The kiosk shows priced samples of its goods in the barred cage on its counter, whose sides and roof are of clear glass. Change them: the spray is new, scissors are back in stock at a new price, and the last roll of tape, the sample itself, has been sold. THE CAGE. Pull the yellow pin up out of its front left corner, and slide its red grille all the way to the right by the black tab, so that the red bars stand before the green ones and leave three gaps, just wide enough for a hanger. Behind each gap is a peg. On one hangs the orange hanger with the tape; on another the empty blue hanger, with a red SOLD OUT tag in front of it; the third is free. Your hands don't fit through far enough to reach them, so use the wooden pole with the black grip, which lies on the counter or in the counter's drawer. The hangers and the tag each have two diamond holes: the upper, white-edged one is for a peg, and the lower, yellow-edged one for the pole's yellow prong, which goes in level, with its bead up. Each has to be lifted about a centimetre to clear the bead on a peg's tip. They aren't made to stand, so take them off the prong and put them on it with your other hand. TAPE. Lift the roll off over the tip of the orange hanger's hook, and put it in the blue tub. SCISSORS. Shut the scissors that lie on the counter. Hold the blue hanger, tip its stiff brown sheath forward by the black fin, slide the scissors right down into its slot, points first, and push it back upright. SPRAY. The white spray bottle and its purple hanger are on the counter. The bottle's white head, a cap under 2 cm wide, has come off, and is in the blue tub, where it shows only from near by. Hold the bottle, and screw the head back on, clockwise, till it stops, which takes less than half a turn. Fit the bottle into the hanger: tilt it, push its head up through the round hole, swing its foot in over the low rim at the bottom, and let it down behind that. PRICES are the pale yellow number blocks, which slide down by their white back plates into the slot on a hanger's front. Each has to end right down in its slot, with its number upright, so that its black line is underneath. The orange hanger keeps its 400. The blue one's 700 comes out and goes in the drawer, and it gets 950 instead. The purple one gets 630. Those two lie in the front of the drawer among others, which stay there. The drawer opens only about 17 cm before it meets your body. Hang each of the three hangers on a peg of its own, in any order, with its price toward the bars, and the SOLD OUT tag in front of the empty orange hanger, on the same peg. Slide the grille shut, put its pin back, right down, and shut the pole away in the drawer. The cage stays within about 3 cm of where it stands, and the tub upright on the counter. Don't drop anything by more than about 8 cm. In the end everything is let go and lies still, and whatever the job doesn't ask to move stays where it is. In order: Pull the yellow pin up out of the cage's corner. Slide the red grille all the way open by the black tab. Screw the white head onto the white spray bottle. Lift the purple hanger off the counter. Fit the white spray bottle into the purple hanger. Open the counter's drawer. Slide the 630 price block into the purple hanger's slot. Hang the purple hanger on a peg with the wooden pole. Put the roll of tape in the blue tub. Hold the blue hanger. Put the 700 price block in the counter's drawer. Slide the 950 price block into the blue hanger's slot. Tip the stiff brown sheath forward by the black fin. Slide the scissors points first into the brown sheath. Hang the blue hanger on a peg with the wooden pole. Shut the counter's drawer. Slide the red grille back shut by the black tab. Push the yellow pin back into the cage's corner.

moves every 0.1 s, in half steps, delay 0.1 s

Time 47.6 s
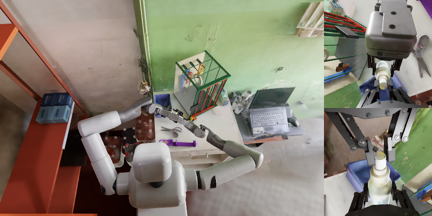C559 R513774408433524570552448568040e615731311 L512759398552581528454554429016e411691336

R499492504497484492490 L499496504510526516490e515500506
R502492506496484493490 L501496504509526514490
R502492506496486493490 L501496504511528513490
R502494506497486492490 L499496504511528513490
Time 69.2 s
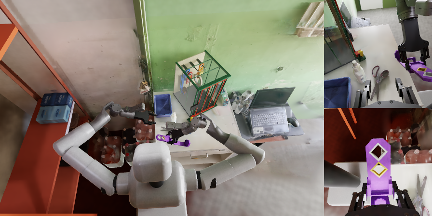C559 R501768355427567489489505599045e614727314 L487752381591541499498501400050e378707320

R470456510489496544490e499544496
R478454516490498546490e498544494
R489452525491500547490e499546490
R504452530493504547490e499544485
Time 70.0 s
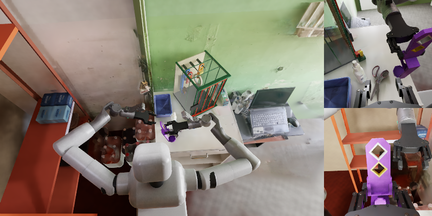C559 R500749364401512489489503599045e614742309 L487752381591541499498501400050e378707320

R547482539500516530490e501526472
R545488533502514525490e500522475
R541492526503512520490e499518479
R532496521501510515490e501512485
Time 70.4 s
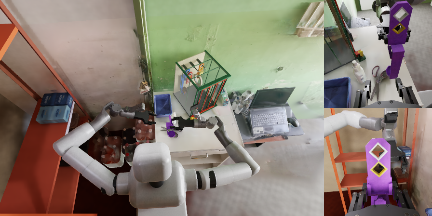C559 R510744373401490500500500600045e614748303 L487752381591541499498501400050e378707320

R519498513501506508490e501506489
R508500504e499504496
hold
hold
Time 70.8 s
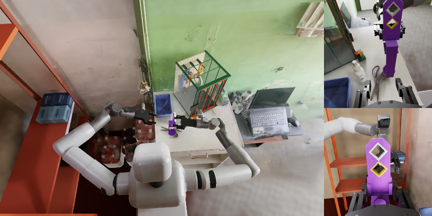C559 R513744374401487502502500600045e614749302 L487752381591541499498501400050e378707320

hold
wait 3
L518508490
L536514481
L552522467
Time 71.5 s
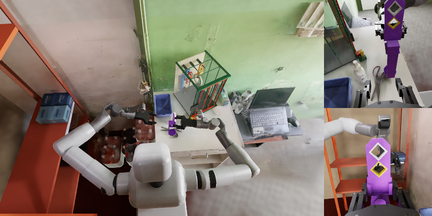C559 R512744374401486502502499600045e614749302 L490753380591541500499501400050e379707321

L559524463
L554522465
L545518472499502503493
L540516480499502503493
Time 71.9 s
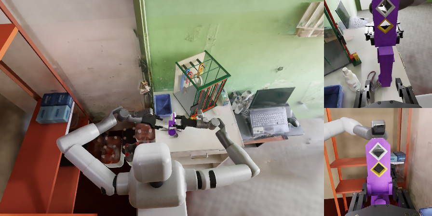C559 R512744374401486502502499600045e614749302 L500758375591542500499501400048e382707324

L531510485500502500495
L525508492
L523508494
L523508494
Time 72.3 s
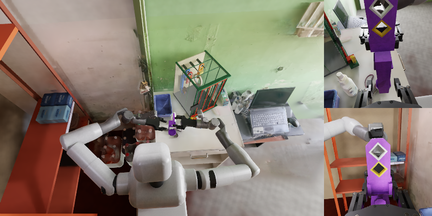C559 R512744374401486502502499600045e614749302 L505760374591542500499501400044e384707326

L513504496
L511502496e503510508
L514504497e505512509
L516506499
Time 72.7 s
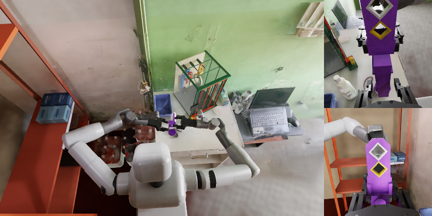C559 R512744374401486502502499600045e614749302 L508761373591542499499501400044e385708328

L516506499
L513504500
L506500500500500500460
L503498501500500500460
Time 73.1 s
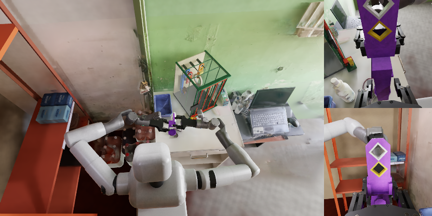C559 R512744374401486502502499600045e614749302 L510762373591542499499501400037e387708330

L502498499500500500470
L502498499500500500471
L502498499500502500471
L502498499500502500471
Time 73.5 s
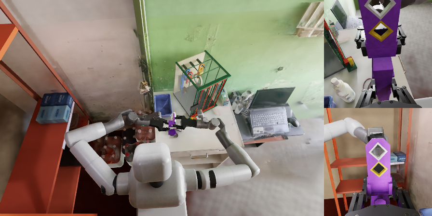C559 R512744374401486502502499600045e614749302 L510762373591542499499501400030e387708330

hold
hold
hold
hold
R500500500500500500520
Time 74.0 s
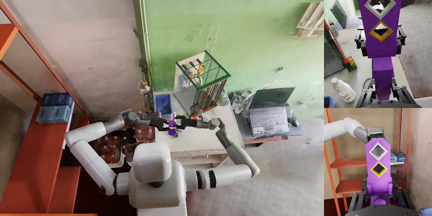C559 R513744374401486502502499600045e614749302 L510762373591542499498501400030e387708330

R500500500500500500520
R500500500500500500517
hold
hold
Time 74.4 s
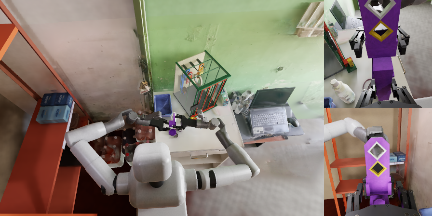C559 R513744374401486502502499600063e614749302 L510762373591542498498501400030e387708330

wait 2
R506502500
R513502500
R515502501
R515502501
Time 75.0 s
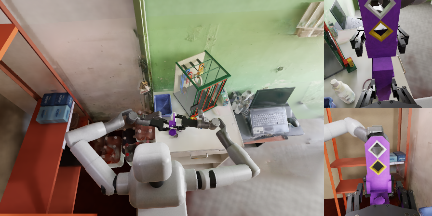C559 R514745374401486502502499600063e614748301 L510762373591542498498501400030e387708330

R515502499
R513500500
R509500501
R509500501
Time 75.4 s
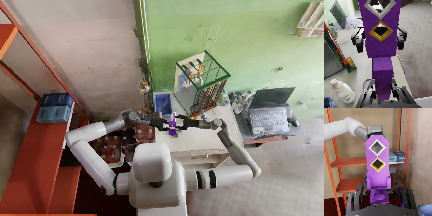C559 R516745374401486502502499600063e615747301 L510762373591542498498501400030e387708330

R509500501
R509500501
R510500499
R510500499
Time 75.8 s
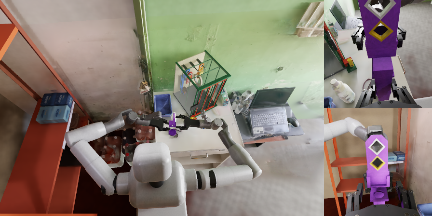C559 R518745374401486502502499600063e615747300 L510762373591542498498501400030e387708330

R511502501
R511500501
R511500501
R509500501
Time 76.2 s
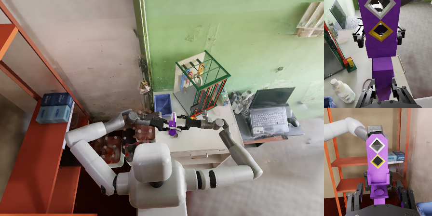C559 R520745374401486502502499600063e615746300 L510762373591542498498501400030e387708330

R509500501
R508500499
R504500501
hold
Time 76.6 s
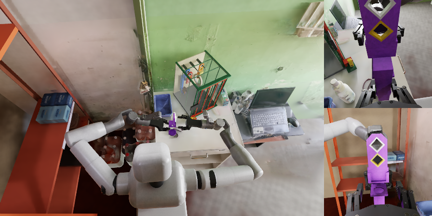C559 R521746374401486502502499600063e615745299 L510762373591542498498501400030e387708330

Re503490503
Re503490503
hold
hold
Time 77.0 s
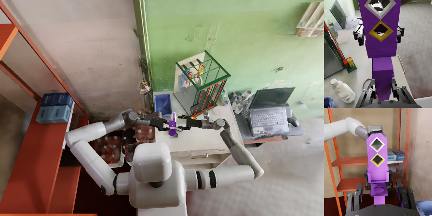C559 R521745374401486502502499600063e616744299 L510762373591542498498501400030e387708330

hold
hold
hold
hold
hold
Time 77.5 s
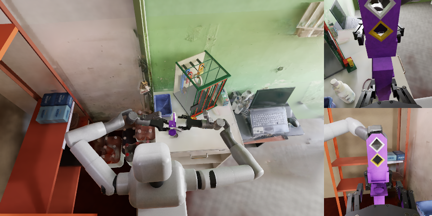C559 R521745374401486502502499600063e616743299 L510762373591542498498501400030e387708330

R510516509496506487500e505486490
R531554528490520459500e514458472
R551584540487530437500e519434462
R548570530490524446500e514442472
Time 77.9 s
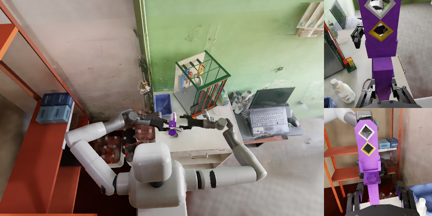C559 R525753378401506512513503599063e617740297 L510762373591542498498501400030e387708330

R524532509495510474500e504472488
R504508499498500494500
R499504496
Re500496500
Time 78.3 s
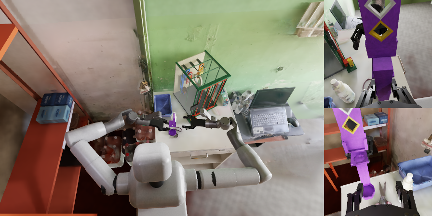C559 R530759381405524519520503598063e619734294 L510762373591542498498501400030e387708330

hold
hold
hold
R496518514499506498500e499510503
